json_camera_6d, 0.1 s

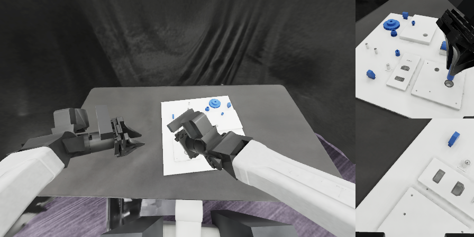R 41 117 497, -37 5 93, 76 -56 34, 13. L -138 79 452, 82 -12 56, 45 74 -50, 35. Camera 547, -4 -54 -84
{"right": {"position": [0.041, 0.117, 0.497], "rotation": [-0.536, -0.827, -0.169, 0.758, -0.560, 0.335], "gripper": 0.013}, "left": {"position": [-0.138, 0.079, 0.452], "rotation": [0.351, -0.661, -0.663, 0.450, 0.740, -0.499], "gripper": 0.035}}

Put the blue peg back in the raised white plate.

{"right": {"position": [0.076, 0.077, 0.499], "rotation": [-0.461, -0.875, -0.146, 0.826, -0.483, 0.290], "gripper": 0.000}, "left": {"position": [-0.137, 0.079, 0.453], "rotation": [0.351, -0.661, -0.663, 0.450, 0.740, -0.499], "gripper": 0.035}}
